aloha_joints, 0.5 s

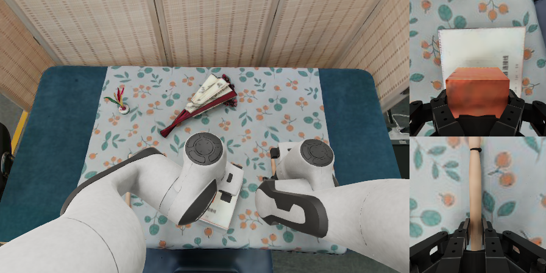R joints 1 7 1 -158 -2 164 -44, 389 -232 37, 0 -1 -100, 6 -100 0, 16. L joints -19 -1 -15 -149 -2 149 33, 365 2 119, 1 -2 -100, -94 35 -1, 68. Camera 205 1 864, 40 2 -92, 2 -100 -1
[-0.326, -0.023, -0.267, -2.604, -0.034, 2.598, 0.574, 0.80, 0.021, 0.118, 0.022, -2.749, -0.037, 2.866, -0.768, 0.18]

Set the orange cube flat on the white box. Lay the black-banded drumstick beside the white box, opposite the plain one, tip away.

[-0.342, 0.029, -0.280, -2.599, 0.012, 2.627, 0.488, 0.33, 0.002, 0.166, 0.029, -2.741, -0.020, 2.907, -0.803, 0.00]
